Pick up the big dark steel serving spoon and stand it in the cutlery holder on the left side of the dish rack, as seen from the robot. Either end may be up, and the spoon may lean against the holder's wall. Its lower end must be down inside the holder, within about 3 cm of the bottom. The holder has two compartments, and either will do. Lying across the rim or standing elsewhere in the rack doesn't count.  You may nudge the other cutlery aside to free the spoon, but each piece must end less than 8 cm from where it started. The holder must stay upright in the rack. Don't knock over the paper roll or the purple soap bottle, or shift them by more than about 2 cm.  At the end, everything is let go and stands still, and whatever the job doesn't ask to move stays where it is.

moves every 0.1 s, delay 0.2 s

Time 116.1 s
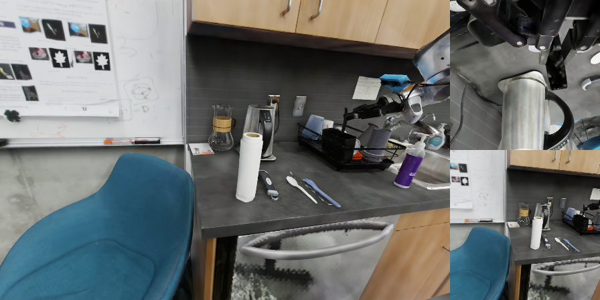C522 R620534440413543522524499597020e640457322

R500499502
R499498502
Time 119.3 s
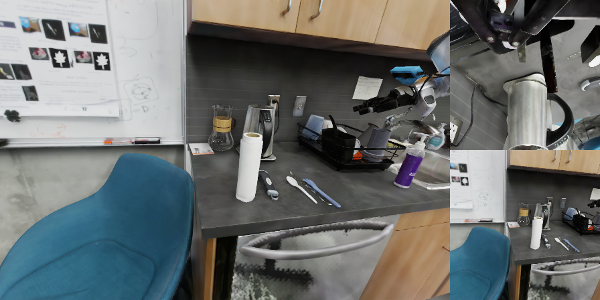C522 R632523439413545522524499597071e643457320

R504491493500499501509
R497498495
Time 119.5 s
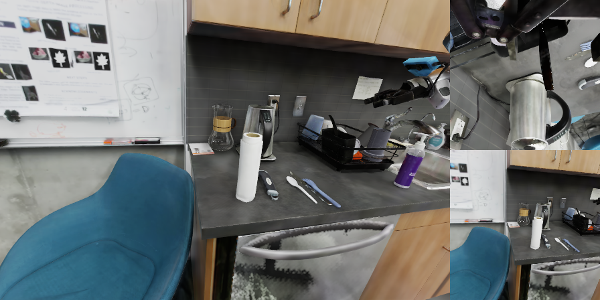C522 R638518438413544523526499597088e644456319

R496500496
R496500496
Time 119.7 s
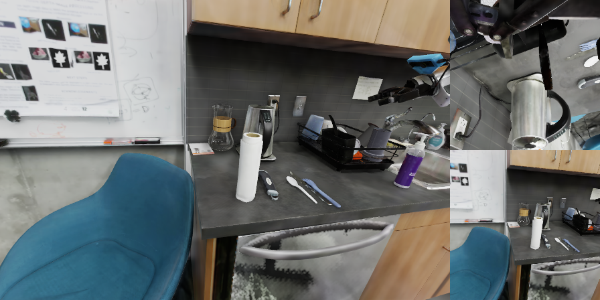C522 R638517438413544523526499597088e644456319

R498500497
R499499498
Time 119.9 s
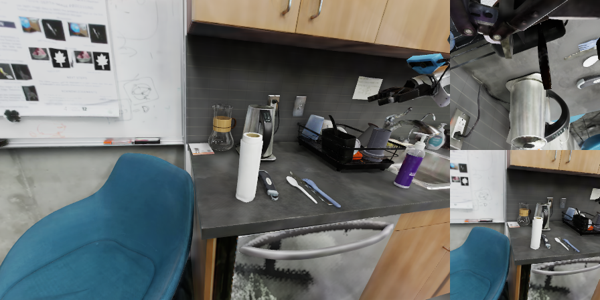C522 R637517437413544522525499597088e644456319

R501499498
R502499498
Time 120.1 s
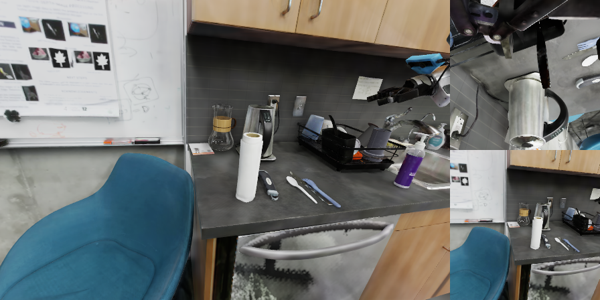C522 R636517437413544522524500597088e644456319

R502500499
hold
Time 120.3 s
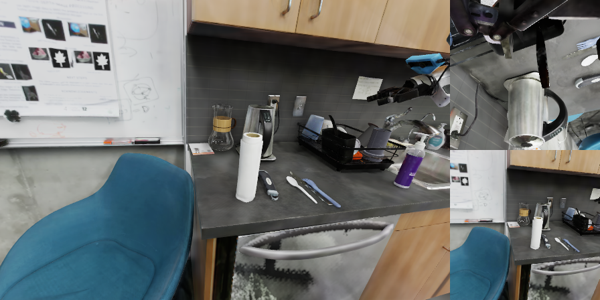C522 R637517437413544522524500597088e644456319

hold
hold
